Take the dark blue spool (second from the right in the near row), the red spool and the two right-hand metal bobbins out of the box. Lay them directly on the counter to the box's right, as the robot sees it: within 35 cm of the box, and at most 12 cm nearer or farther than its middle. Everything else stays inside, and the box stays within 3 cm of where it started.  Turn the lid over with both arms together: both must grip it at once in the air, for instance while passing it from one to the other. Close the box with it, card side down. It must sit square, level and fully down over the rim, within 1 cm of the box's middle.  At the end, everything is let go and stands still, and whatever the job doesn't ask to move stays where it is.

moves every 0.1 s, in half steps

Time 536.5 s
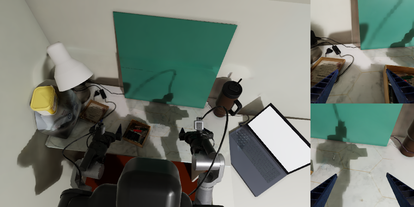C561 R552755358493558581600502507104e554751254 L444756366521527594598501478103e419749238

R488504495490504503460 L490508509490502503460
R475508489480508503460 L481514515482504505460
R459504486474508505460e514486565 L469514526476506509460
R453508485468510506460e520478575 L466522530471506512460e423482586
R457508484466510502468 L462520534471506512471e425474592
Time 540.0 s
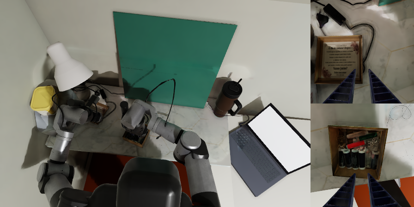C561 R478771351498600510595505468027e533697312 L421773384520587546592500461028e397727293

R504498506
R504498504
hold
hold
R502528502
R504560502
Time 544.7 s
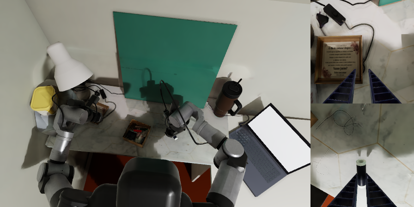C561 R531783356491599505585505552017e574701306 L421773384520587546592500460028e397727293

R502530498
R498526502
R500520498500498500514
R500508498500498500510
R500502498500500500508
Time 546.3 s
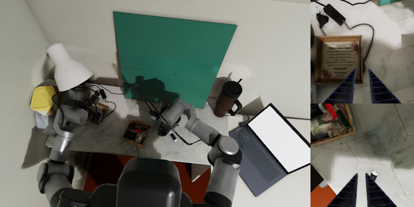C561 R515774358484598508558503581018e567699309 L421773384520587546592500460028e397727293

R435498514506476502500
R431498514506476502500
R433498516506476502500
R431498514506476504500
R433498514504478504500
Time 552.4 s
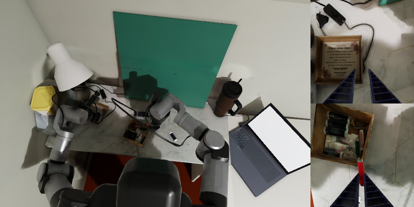C561 R501771368475596509515494599011e557695313 L421773384520587546592500460028e397727293

R573500512500504500490
R540500504
R542500504
R556498507
R575498512500504500490e539510486
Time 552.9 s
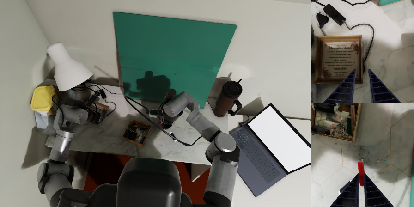C561 R517771370476596510517494598011e566695310 L421773384520587546592500460028e397727293

R544500506e522512491
R538516504
R548530505500502500490
R558534507500506500490
R532548504
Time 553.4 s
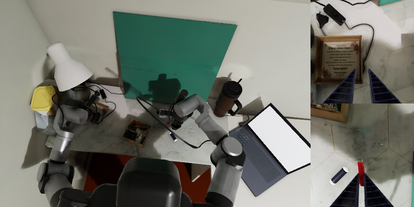C561 R528777372476596511519494598011e571699307 L421773384520587546592500460028e397727293

R510566501500504500490
R498554498
R500534498
R500528502
R500520498498500500515
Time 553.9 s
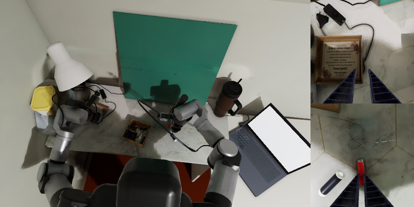C561 R529788372476596511520494598012e569704307 L421773384520587546592500460028e397727293

R500506498498500500515
R500500500500502500511
hold
hold
hold
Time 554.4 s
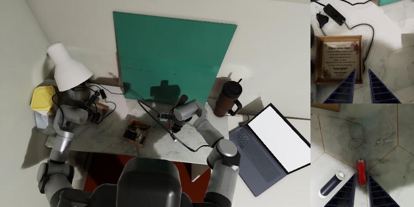C561 R529788372476596510520495598024e569704307 L421773384520587546592500460028e397727293

hold
R500474500
R500446500500502498500
R472430498500502494500
R445430491500502494500
R429458486500500494500
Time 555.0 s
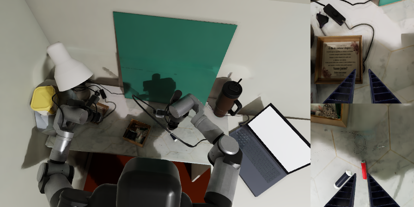C561 R523775370480597510524494597024e568698309 L421773384520587546592500460028e397727293

R429486482
R429498478498498496500e455514511
R431498482498500496500e450514509
R425500480498502498500
R433498484500502496500
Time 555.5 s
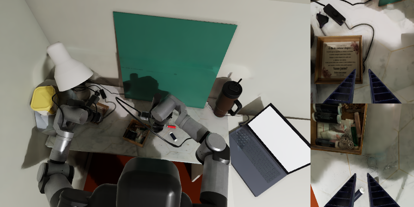C561 R505774365483598509524495597024e556699312 L421773384520587546592500460028e397727293

R435498484500500496500
R445500487500502496500
R455500488
R466500492500500496500
R472500494
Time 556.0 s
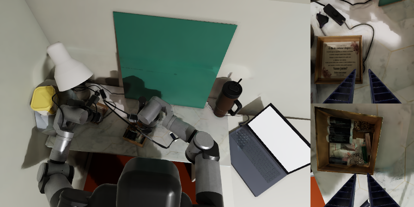C561 R492774362486599509525494597024e545699313 L421773384520587546592500460028e397727293

R484498497
R488498497
R486500495
R484500495498502498500
R488500497
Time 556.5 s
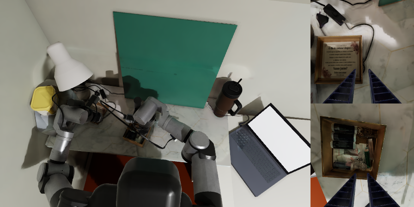C561 R489774362487599509525495597024e541699313 L421773384520587546592500460028e397727293

R488500497
R488500497
R488498497
R490498497
R494500498
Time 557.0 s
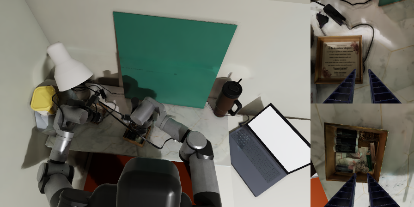C561 R486774361487599509526495597024e539698313 L421773384520587546592500460028e397727293

hold
hold
hold
R500520498
R502540500
R504548496
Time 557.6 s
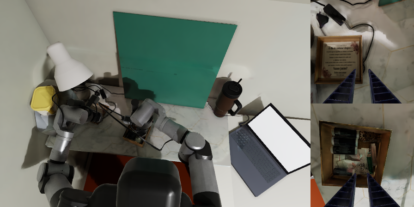C561 R486779361487599509525494597024e538700312 L421773384520587546592500460028e397727293

R502546498
R500538498
R500528498
R500520498
R500518498
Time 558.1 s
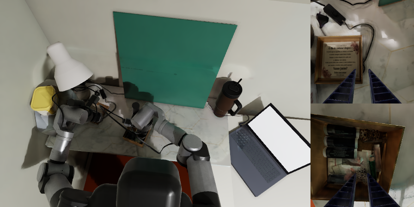C561 R486786361488599509526495597024e536704311 L421773384520587546592500460028e397727293

R500510498500498498476
R502504498500500498476
R500500498500500500483
R500500500500500500483
R502502500500500500483
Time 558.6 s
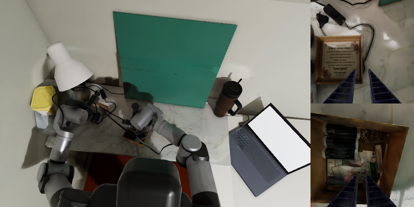C561 R486787361488599509525494597017e536704311 L421773384520587546592500460028e397727293

R502488500
R500474500
R498454502
R498442500
R498438502
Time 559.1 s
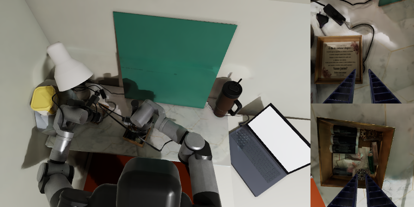C561 R487778361489599509525495597017e538700312 L421773384520587546592500460028e397727293

R496438502e511460509
R496462502e506472508
R500488504
hold
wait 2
R526498493
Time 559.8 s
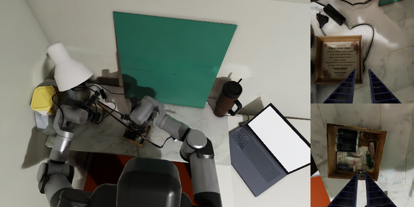C561 R487771361488599509525494597017e541696313 L421773384520587546592500460028e397727293

R551498485
R567502482
R565502478
R565500478
R563500479
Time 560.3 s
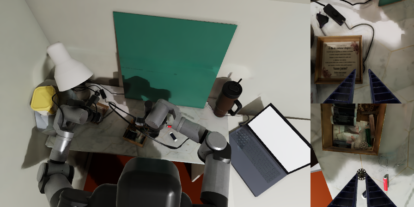C561 R504771356488599509525494597017e559697312 L421773384520587546592500460028e397727293

R565500478
R565500478
R559518481e555522475
R553538483e547532473
R541538484
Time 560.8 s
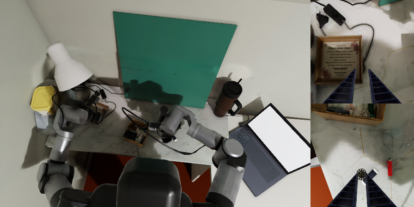C561 R520776352488599509525494597017e573701306 L421773384520587546592500460028e397727293

R518546493
R502564498
R500548496
R500528498
R498524502
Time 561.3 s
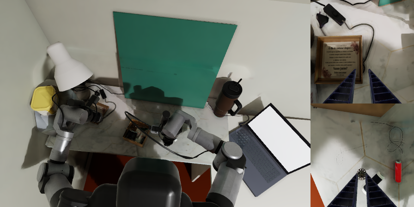C561 R521786351488599509525494597017e574705304 L421773384520587546592500460028e397727293

R500518498500502500514
R500506498500502500508
R498502500500500502505
hold
hold
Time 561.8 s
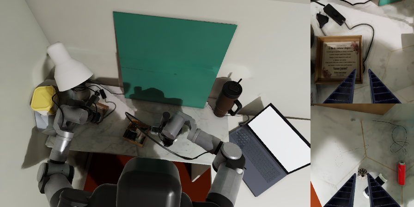C561 R521788351488599509526494596025e574706304 L421773384520587546592500460028e397727293

hold
R500474500504502498500
R500448500506506494500
R475430511511506489500
R451426521517508487500
R431454520515504489500
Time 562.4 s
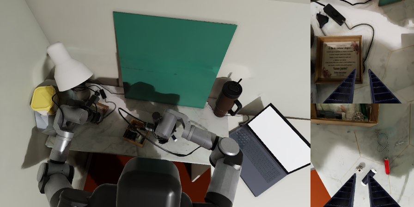C561 R515774354497598519532483593025e568701308 L421773384520587546592500460028e397727293

R431486522512504491500
R437498521508506492500
R441498521508506492500
R447498519508504494500
R459500514506504494500
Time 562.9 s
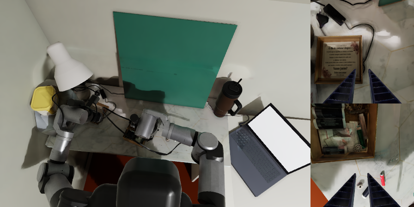C561 R500773358504597526535474590025e550700312 L421773384520587546592500460028e397727293

R467500514506504496500
R473500512504502496500
R486498507
R488498505
R486500507504502498500
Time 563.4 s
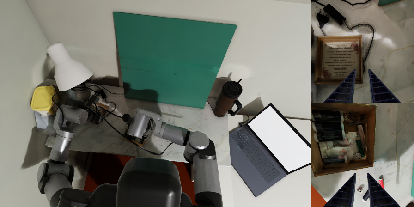C561 R494773361507596528536471589025e543699313 L421773384520587546592500460028e397727293

R484500505
R486500505e482482503
R488498505e482480503
R490496507504500498500
R488500505
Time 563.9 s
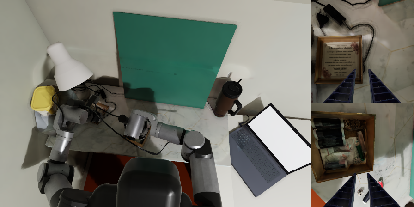C561 R491773361508595530536470588025e539697313 L421773384520587546592500460028e397727293

R488500505502500498500
R494500502
hold
hold
hold
R500522500
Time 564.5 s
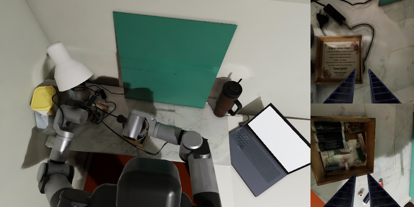C561 R490774362508595531536468588025e537697313 L421773384520587546592500460028e397727293

R498548498
R502558500
R504552506
R506538506
R504528502
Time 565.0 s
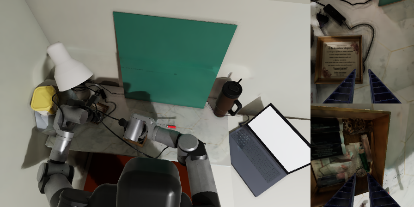C561 R491785363509595531536468588025e535703311 L421773384520587546592500460028e397727293

R500516502
R500512500
R498508494496500500500
R495506488494500502500
R493506482486500507500
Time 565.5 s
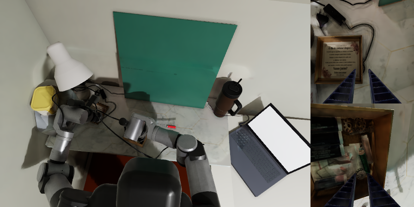C561 R490786363508596528536471589025e534703311 L421773384520587546592500460028e397727293

R493506480478500509500
R497506488486502505475
R498506492496502502475
R498506492498500500483
R498506492498498500483e500494502
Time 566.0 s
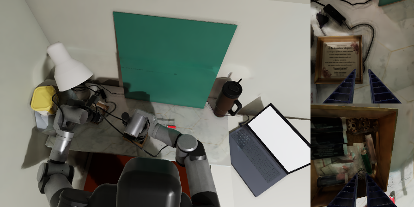C561 R490787362505597522537478590018e533703311 L421773384520587546592500460028e397727293

R498506494498500500483
R498492494
R496478494
R496456500
R496444504
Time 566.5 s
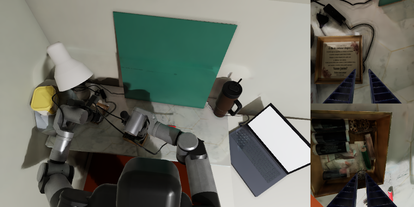C561 R490781361506598520538479590018e534699312 L421773384520587546592500460028e397727293

R494438504
R494438502
R496462502
R498488502
hold
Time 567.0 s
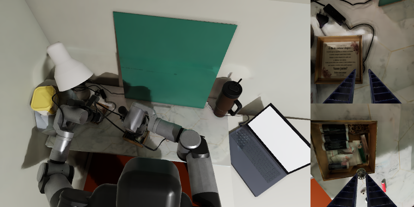C561 R489772361505598521538479590018e536694313 L421773384520587546592500460028e397727293

hold
R524500501 L500510504
R546498501 L503520510
R562500501 L507522510
R566502500 L506520508
R560502501 L504516508
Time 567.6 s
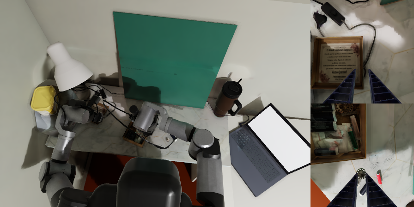C561 R502771362506598521538478590018e548694314 L422777386520587546592500461028e399728293

R558504499 L504518506
R564504500 L504518508
R560504501 L504518506
R544528500 L506518508
R538550500 L507520510
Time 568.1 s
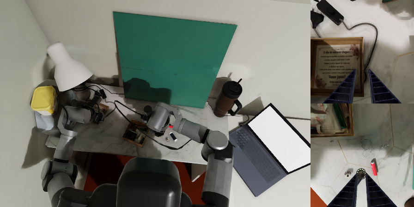C561 R516775363505598521538479590018e560695312 L422782388520587546592500461028e401728294

R530542496 L506516506
R512542497 L504510504
R500554498 L504510506
R500550496 L504512506
R500532498e494528494 L504512506
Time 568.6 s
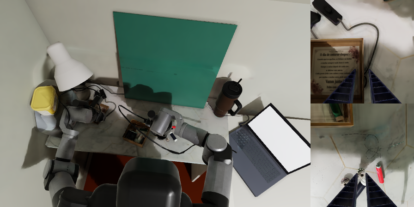C561 R519786363505598521537478590018e561701310 L423784389520587546592500461028e402729295

R500516500500500500514e498518496 L504506504500500500472
R498506496498502502510 L504502500500500500472
R498500498500502500507 L504502500500500500487
hold
hold
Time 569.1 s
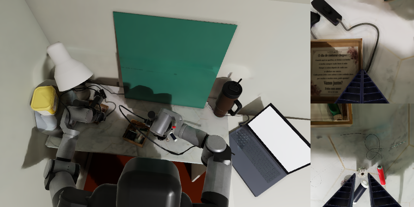C561 R519787362506598521539479590027e561702310 L423785390520587546592500461002e402729296

hold
R498484500 L502490500
R498468500 L502480500
R500444502 L502462500
R502428502 L502448498
R500416504 L508432494
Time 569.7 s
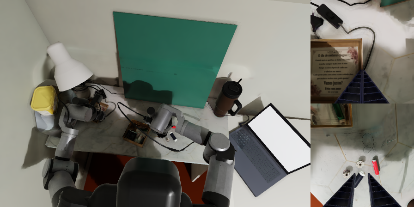C561 R519775362506598520538479590027e562697311 L424777388520587545592500461002e401727296

R500412504 L511424487
R500446504 L508452494
R500484504 L502484502
hold
hold
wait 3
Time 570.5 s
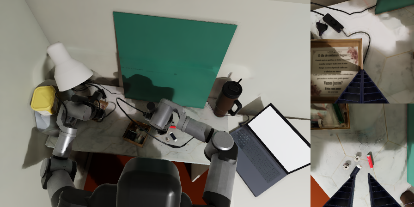C561 R519766363505598521538479590027e564692311 L426770387520587546592500461002e400726296

R494492496505502510517 L508488496501496490499
R484484493511506519517 L516476493505492480499
R473476491515508525509 L523470489506488472499
R465472488518508529500 L529464486506486468499
R465468488518508531500 L531462488506486466499
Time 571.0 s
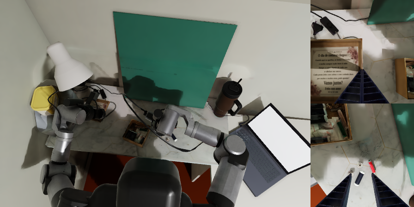C561 R513760361488594533549477584043e574693307 L431762385534579551593480469002e399730292

R465468486518506533500 L529460488508484466499
R465468486520508533500 L529462486508484466499
R467470486518508531500 L529462486508486466499
R465470484518506531500 L531464488506486466499
R467468486518508531500 L531466488506484466499
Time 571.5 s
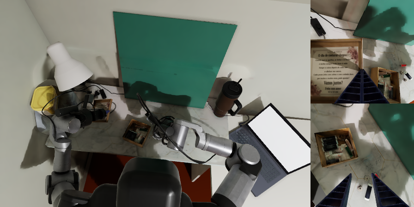C561 R505752358466579550563480575043e586698299 L440753382549562562586452481002e403738283

R465470484518508531500 L533468486508484466499
R467470486518508531500e522546465 L533470486508486466499
R467470482518508531500e518552463 L535472486506486466499
R465468482518508533500 L535472486506484466499
R463470482518508533500 L539474486508484466499
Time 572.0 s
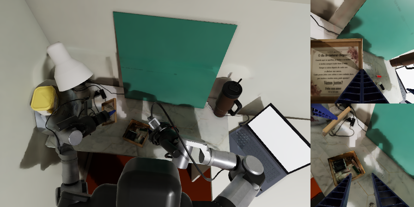C561 R497743356451556567575487565043e591709290 L450745378556541572568428488002e413746273

R465470482516508531500 L537476486508484468499
R463470480516508531500 L539480486506484468499e527520444
R465470484518508533500 L539480486506486466499e521516441
R471480484512506527500 L545486482506488466499
R479488487507504520500 L545484484506486466499
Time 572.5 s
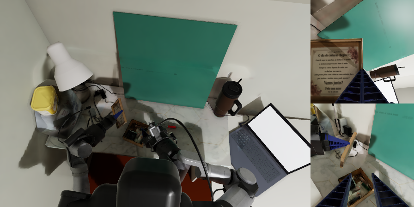C561 R490736353445532578581498558043e589723281 L461740375554518582543410491002e424752260

R488490493505502510500 L545484484506484466499e543508442
R496500494 L541486486506486470499e525502445
L529496486503494482499
L524494491501494484499
L522490493503492482499e507498474
